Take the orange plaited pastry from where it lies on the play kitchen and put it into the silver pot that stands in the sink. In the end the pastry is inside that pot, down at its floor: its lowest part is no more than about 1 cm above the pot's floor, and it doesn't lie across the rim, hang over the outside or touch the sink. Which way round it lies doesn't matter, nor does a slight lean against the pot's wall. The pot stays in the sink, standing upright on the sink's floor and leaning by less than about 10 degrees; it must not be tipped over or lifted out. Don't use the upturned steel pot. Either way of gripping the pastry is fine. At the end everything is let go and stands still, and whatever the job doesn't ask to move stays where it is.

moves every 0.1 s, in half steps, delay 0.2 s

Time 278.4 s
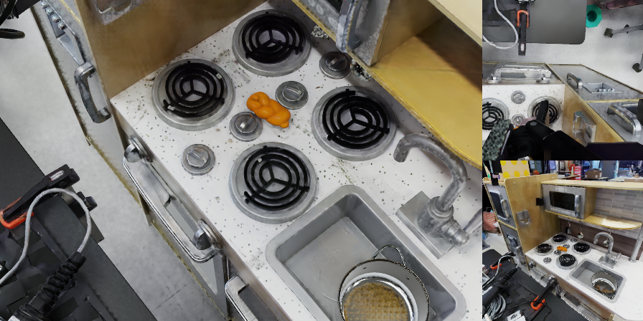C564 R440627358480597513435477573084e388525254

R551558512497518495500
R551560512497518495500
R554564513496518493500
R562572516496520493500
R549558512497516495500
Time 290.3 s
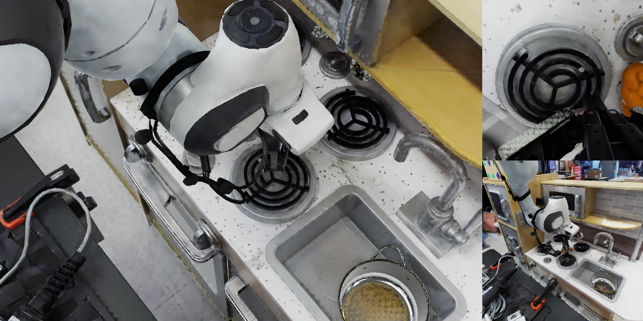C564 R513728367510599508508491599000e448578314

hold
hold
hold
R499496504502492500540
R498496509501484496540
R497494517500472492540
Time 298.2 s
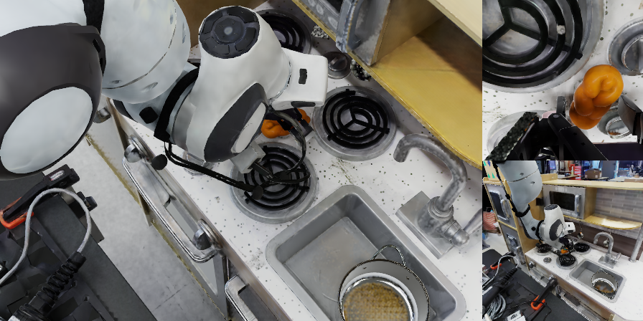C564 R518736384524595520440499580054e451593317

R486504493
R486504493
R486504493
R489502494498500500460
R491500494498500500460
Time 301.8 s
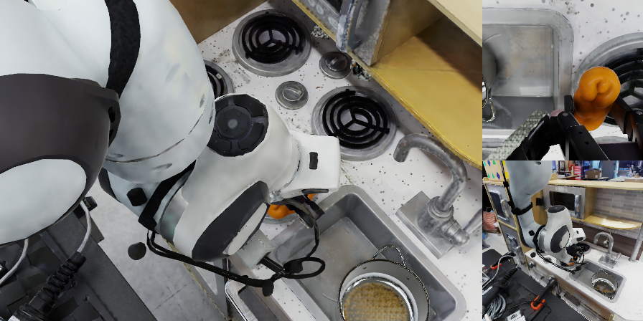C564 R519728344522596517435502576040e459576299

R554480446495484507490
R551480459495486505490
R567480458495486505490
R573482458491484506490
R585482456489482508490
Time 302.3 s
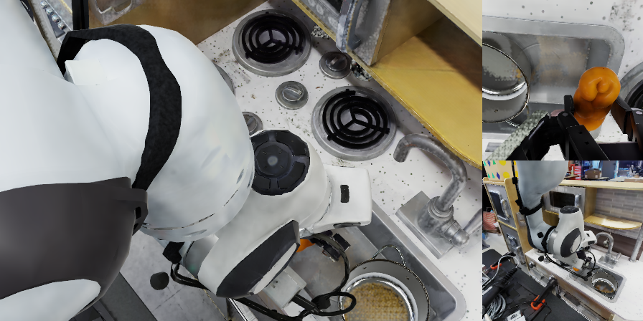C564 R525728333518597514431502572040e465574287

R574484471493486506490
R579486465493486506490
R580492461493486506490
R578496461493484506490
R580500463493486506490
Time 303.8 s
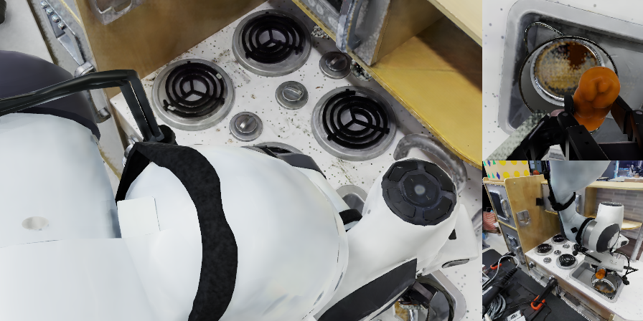C564 R544727314505600502421503562040e471579273

R540508494
R535504499
R533502501
R531500502
R529500500
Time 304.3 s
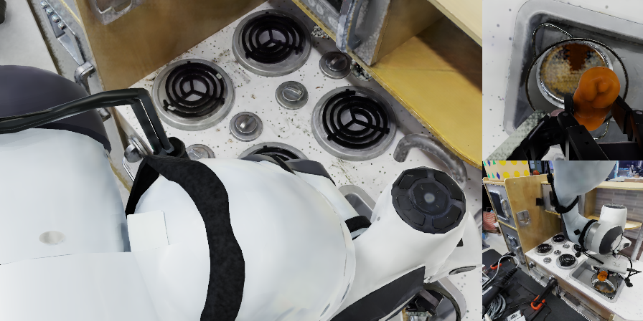C564 R546728313505600502421503561040e472581272

R522500498
R512502500
R504502501
R498500502
R496500503
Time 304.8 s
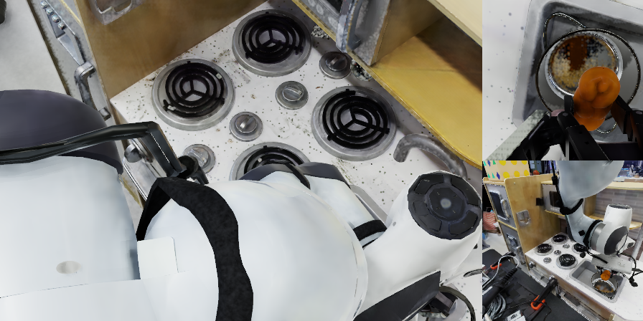C564 R550729313506600503420503560040e473583270

R496498501
R496498501
R498498498
R498498498
R498498498
R498498498
R498498498
R498498498
R498498498
R498498498
R497498496
R497498496
R497498496
R497498496
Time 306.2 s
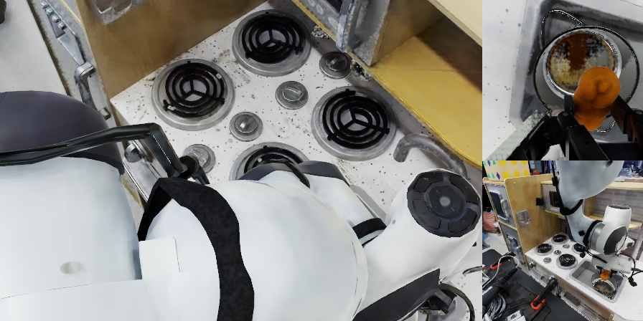C564 R550729314506600503420503560040e473584270

R497498496
R498496498
R500496498
R500496500
R500496500
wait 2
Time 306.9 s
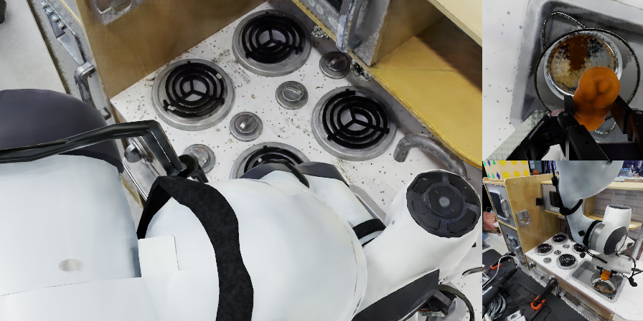C564 R550729313506600503420503560040e473584270

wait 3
R500520502500500500490
R500540502500498502490
R500562502
R503578505
R509578506
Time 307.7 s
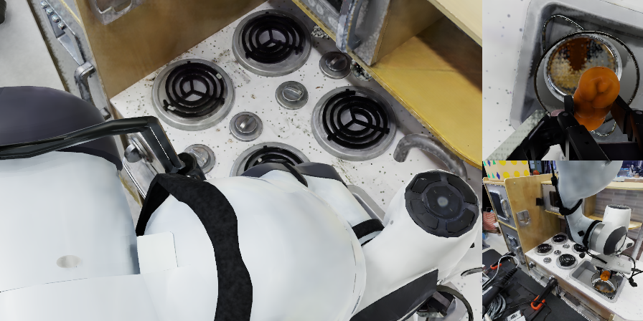C564 R548730312505600502420503560039e473585271

R518574510
R523566512504498497490
R525558513505496495490
R525552513505496495490
R525542511505496495490
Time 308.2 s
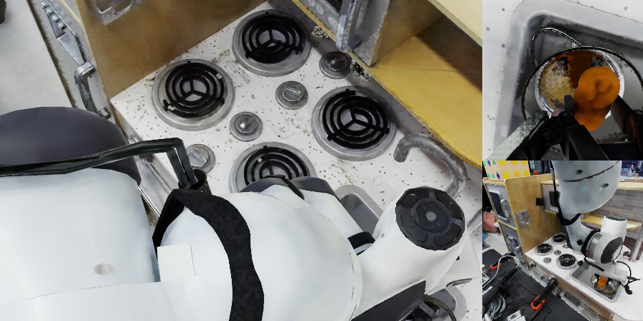C564 R547740312503600501420502560039e474591272

R525538511505496495490
R523538512505496495490
R522538510503496495490
R520542510503496495490
R520536510503496495490
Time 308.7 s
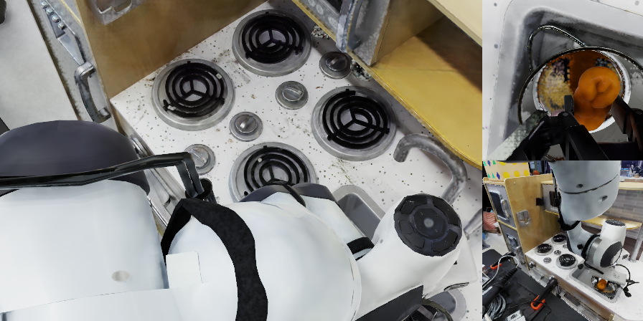C564 R547744312503600501420501560039e475595272

R520532510505496495490
R520526510505496495490
R520522508505496495490
R518520509505496495490
R518520509505496495490
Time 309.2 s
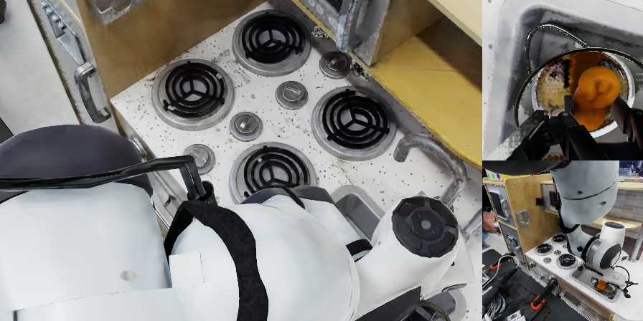C564 R547746312503600501420502560039e475598273

R516520507
R511516506
R507510503
R502502502
R500496502
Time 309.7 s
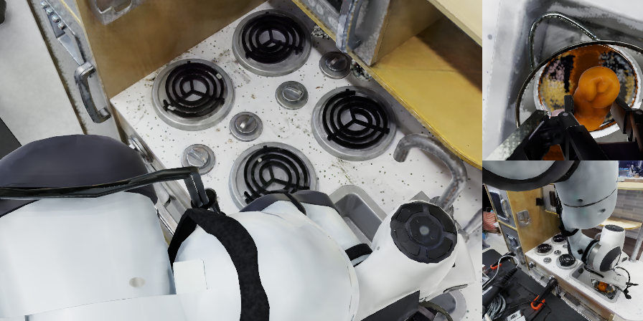C564 R549748313505600503419503558039e475600273

R498494500
R498494500
R496494501
R496494501
R496494501
R496494501
R496494501
R496496501
R496496499
R496496499
R495496497
R493498497
R493498497
R493498497
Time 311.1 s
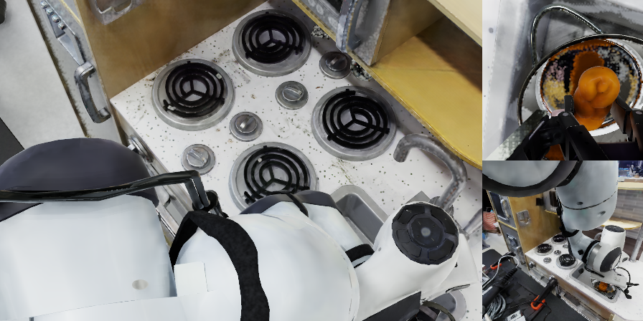C564 R550748314506600503419503558039e476601273

R495498497
R496500499500500502516
R498500498500500500516
R500500500500500500516
R500500500498500500510
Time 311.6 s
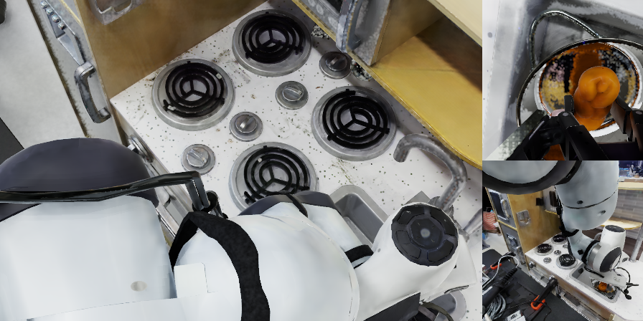C564 R550748313505600503419502558045e476600272

hold
hold
hold
hold
hold
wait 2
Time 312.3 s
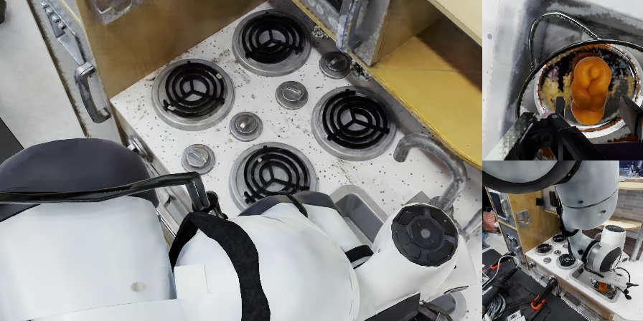C564 R549748313505600503419502558056e476600272

hold
R502476500
R504450497
R499412494500502500528
R490382490500502500528
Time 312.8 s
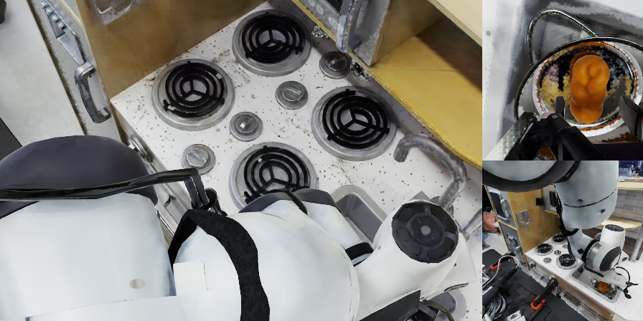C564 R550746314505600503418502558056e475597273

R479370486500502502526
R468368482500502502517
R461384479501502504508
R459400478
R463436481
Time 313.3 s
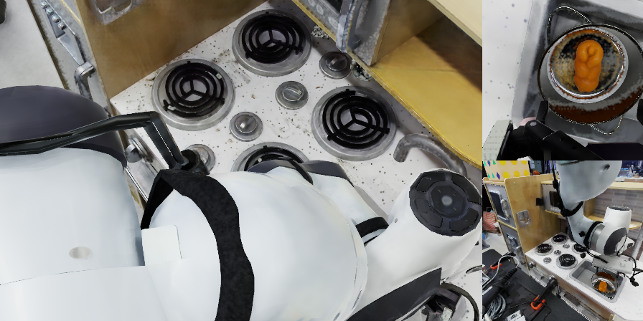C564 R551726313506600502419504558084e472583272

R471464488
R478486492
R485498497
R492502500
R496500501
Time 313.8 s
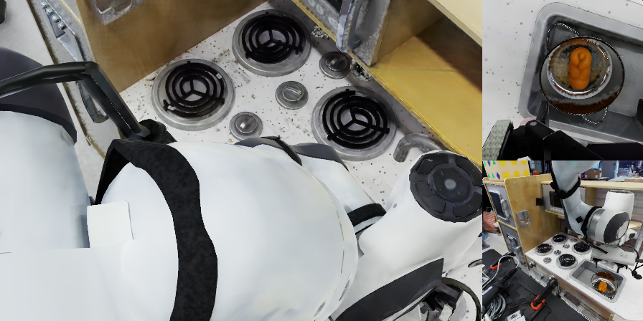C564 R547718311505600501419503558084e469573269

R502498500
R504496501
R504496501
R505498503
hold
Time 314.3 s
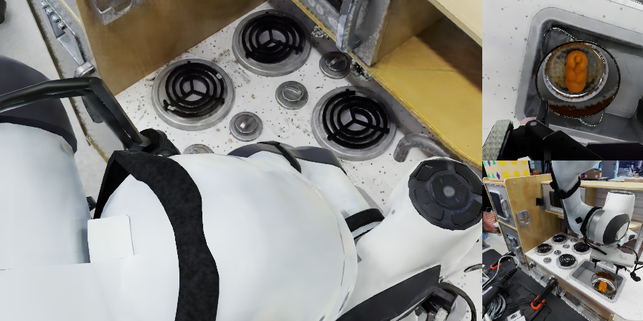C564 R546718310504600502419502559084e469573268

hold
hold
hold
hold
hold
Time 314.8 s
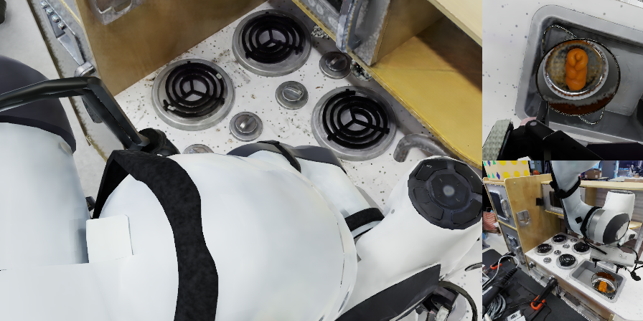C564 R546717311505600503419502559084e469573268

hold
hold
hold
hold
hold
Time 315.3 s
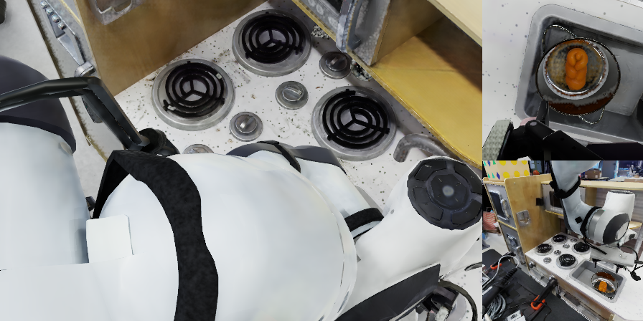C564 R546717311505600503419502559084e469573268

hold
hold
hold
hold
hold
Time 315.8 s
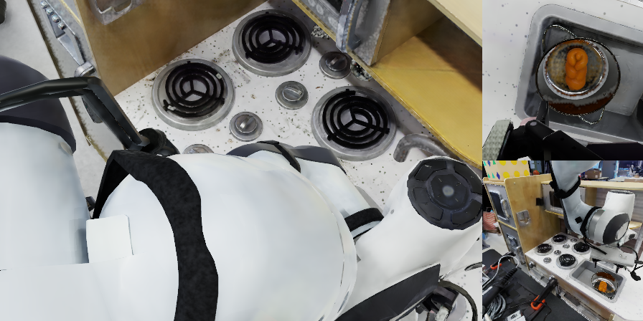C564 R546717311505600503419502559084e469573268

done
